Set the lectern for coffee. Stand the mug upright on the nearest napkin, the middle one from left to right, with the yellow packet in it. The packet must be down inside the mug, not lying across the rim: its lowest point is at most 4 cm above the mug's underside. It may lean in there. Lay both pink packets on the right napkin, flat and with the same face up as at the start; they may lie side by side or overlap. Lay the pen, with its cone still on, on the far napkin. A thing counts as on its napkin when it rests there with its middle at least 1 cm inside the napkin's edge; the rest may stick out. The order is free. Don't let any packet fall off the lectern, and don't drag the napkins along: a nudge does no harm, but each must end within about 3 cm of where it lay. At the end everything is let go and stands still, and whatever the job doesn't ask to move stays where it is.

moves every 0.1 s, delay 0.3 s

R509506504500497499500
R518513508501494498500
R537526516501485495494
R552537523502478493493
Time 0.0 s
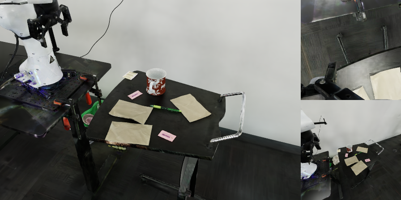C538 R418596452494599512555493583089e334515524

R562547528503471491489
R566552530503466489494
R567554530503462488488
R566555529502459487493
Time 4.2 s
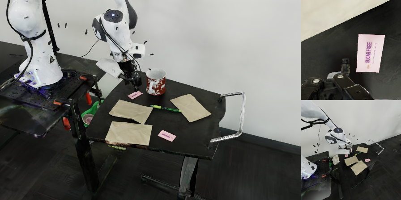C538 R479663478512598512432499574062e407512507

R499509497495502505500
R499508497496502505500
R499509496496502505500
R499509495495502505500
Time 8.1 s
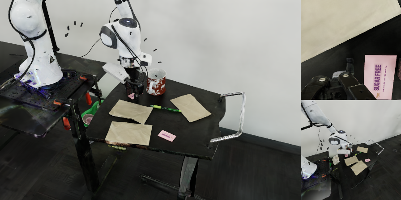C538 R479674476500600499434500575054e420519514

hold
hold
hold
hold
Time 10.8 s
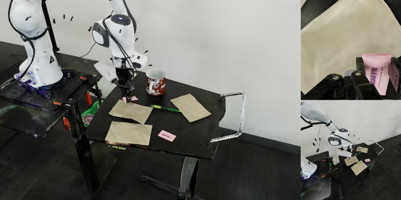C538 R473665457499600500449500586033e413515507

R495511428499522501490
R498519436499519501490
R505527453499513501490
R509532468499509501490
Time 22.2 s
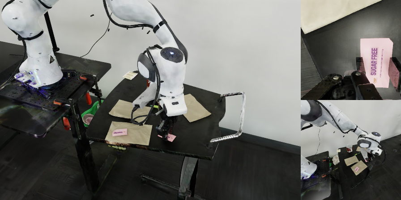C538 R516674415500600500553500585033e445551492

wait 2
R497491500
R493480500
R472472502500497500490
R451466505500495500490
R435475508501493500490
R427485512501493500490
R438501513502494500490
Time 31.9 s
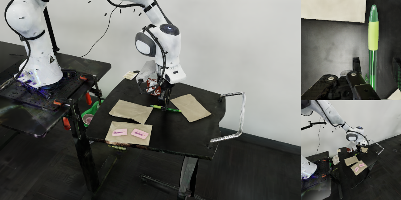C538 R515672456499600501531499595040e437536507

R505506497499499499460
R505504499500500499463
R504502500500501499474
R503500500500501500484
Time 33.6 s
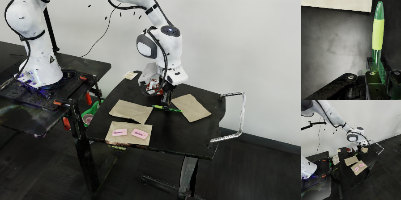C538 R518672454501600500528500596009e438538507

R555513500498507504492
R541531496497506505492
R523537493498504505492
R512533493498503504492
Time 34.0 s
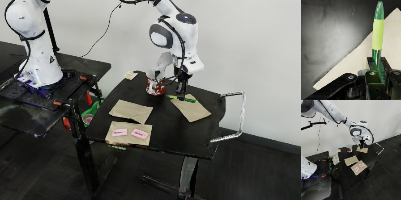C538 R535663458504600503533496594009e440541507

R506520495499503503492
R504508497500502502492
R504500499
R503498500
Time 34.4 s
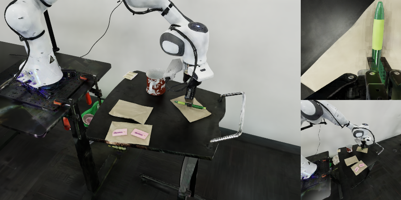C538 R542672457502600501535499594009e446551506

R501499500500502502492
R500500501500502502492
R499501500500502503492
hold
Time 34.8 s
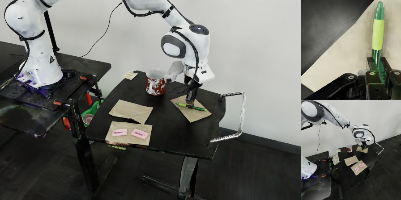C538 R543673457502600500535499594009e447553506

hold
hold
hold
hold
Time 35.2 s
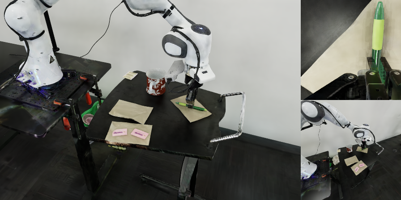C538 R543673457500600501537499593009e447553505

hold
hold
hold
R500499501500500500522
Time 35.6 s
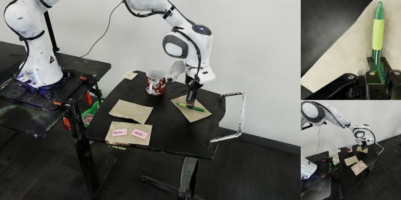C538 R543673457499600501537500593009e448554505

R500499501500500500522
R500499501500500500521
R499499501500500500511
R499499500
R499500500
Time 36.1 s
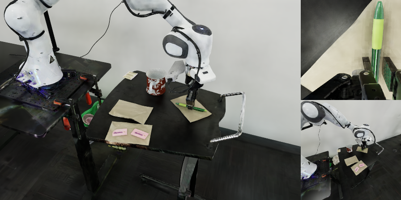C538 R543673457499600501537500593024e448554505

R499499500
R499500500
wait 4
R499490503500499500500
R499480506
R496466524498495500500
R492455541497493500500
R483449560496489500506
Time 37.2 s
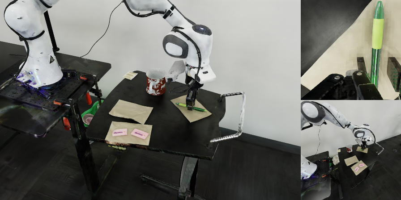C538 R543673457499600500537500593031e447553505

R473447572495487500506
R458449573495485501508
R447452569494484500500
R434458559494483500500
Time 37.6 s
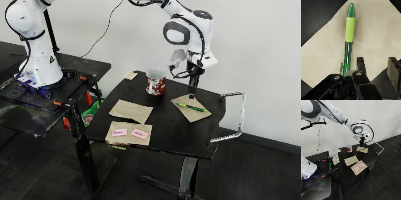C538 R544662468500600497529503596034e443546511

R424463551495483499500
R419472540496485499500
R418479532498488499500
R429493522500491498500
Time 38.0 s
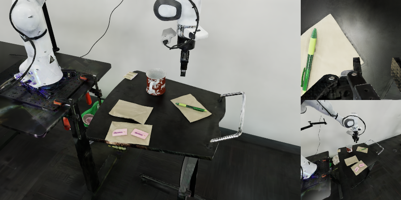C538 R533648488498599489512511599040e431530521

R441504516501493498500
R461512509502495497500
R478516505501497497500
R490511502501499497500
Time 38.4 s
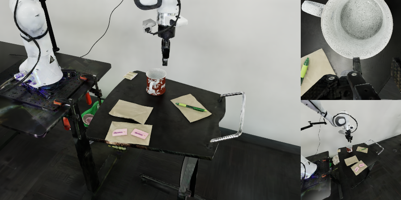C538 R513643498497599484499516599040e415517521

R497506501501499497500
R501501500501499497500
R503500500500499497500
R503499500500499497500
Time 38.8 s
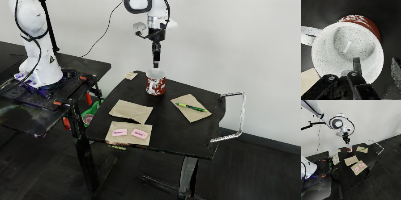C538 R505647499497599485496515599040e410514520

R503500500501499497500
hold
hold
hold
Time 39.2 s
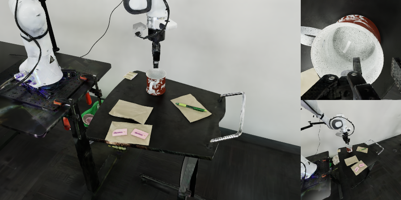C538 R505648499498599485496515599040e410514520

R499498500
R499498501
R499498502
R499499502
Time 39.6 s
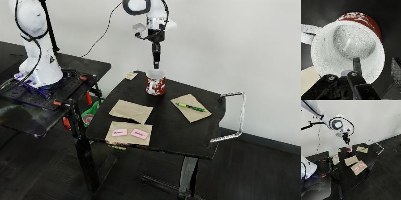C538 R506648499500599485496515599040e410514520

hold
hold
hold
hold
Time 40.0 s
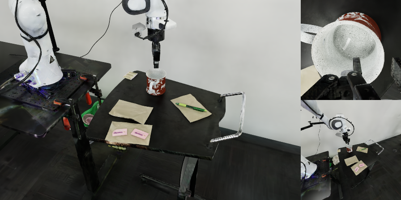C538 R506647499500599485496515599040e410514519

hold
R500508500
R500516501
R500524500
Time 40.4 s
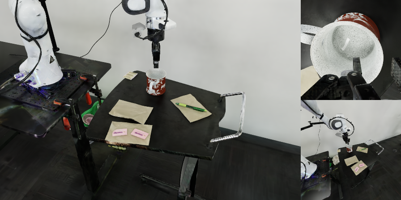C538 R506647499500599486496514599040e410514519

R501530499
R503529499
R504526498
R505519497
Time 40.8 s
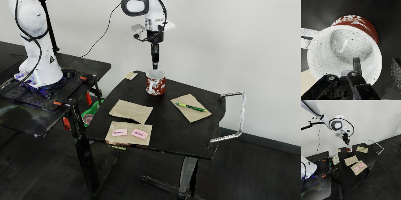C538 R504650500500599487496513599040e410514520

R505513497
R506508497
R506506498
R506505498
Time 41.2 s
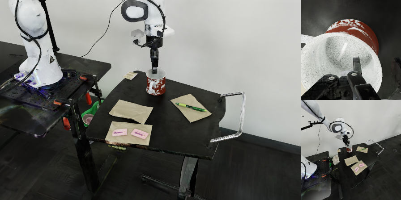C538 R504656500500599486496514599040e414516522

R505505498
R505504498499500500461
R504502499499500500461
R503501500499500500464
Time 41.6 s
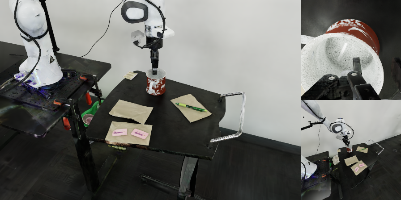C538 R504657500500599486496514599040e414517522

R502500500499500500474
R500499500500500500484
R499499499500501500495
R499499499500501500495
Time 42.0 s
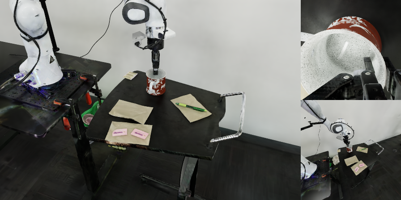C538 R505657499500599486496514599016e416518522

R499499499500501500495
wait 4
R497490498500500500495
R495480496500498500495
R483473480500494500495
R470466466500489500495
R455467452501484501495
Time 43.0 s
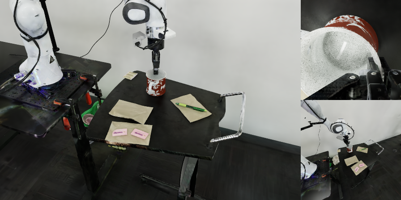C538 R506657499500599485496515599006e415517522

R445470445502480501495
R441477444503478500495
R441483446504476499495
R446490453504477498495
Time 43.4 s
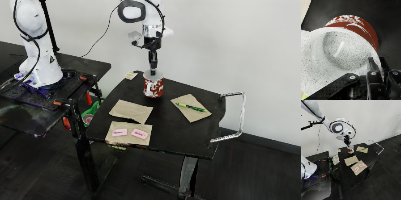C538 R500652487501598483488517598006e410514516

R452494458503479498495
R462500468503483497495
R471504476502485497495
R483508488501489497495
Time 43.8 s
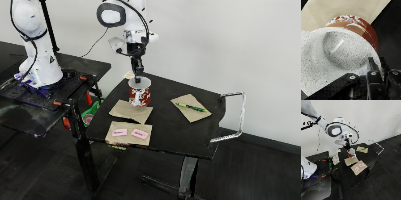C538 R484649467502599484470516594006e399508505

R492510496501491497495
R498511502501494498495
R502513502501495498495
R503513501500496498495
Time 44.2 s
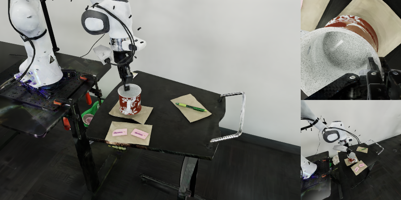C538 R475651458504599486460514591006e395507501

R504513501500497498495
R504509501499497498495
R504504501499497498495
R504500501500497498495
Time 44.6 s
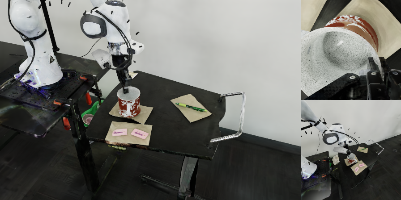C538 R474655459505599487458514590006e398508502

R504499501500497498495
R503499501500497498495
R503499501500497498495
R503499501
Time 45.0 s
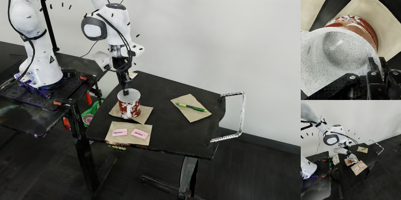C538 R474657459504599487458514590006e401509503

R501499501
hold
hold
hold
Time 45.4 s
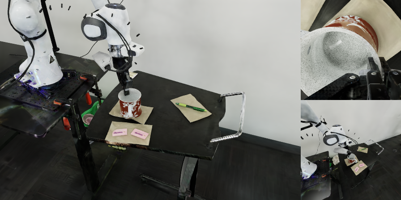C538 R475657459506599486456515589006e401509503

hold
R500499501500501500529
R500499501500501500529
R500499501501501500527
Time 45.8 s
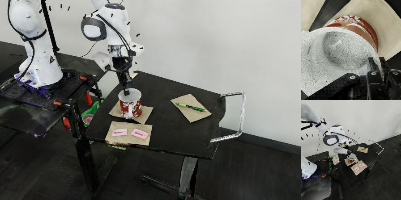C538 R475657459506599486456515588006e401509503

R499500501501501501517
R498500501501500501507
R498500501
R498501502
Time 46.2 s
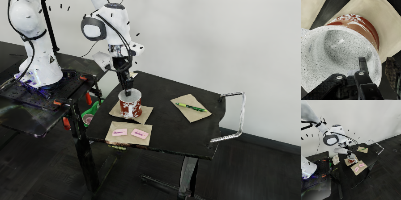C538 R475657458507599486456515589031e401509503

R498501502
R498500501
R498500501
hold
hold
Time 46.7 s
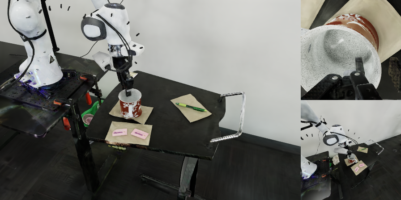C538 R475657459507599487456515589035e401509503

R500488501
R499477503
R499467507498500501500
R498461512497500501500
